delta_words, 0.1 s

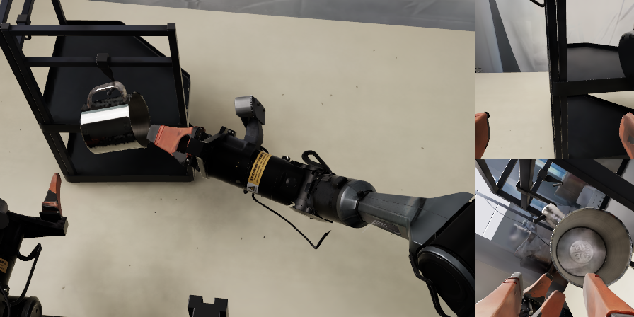R -102 684 464, -91 0 40, 19 88 43, 49. L -316 741 425, 6 11 99, 100 7 -7, 99. Camera 944, 0 85 53, 100 0 0

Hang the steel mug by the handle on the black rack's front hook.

R right 3 up 6 near 2 ccw 1 tipleft 1 open 2 L right 0
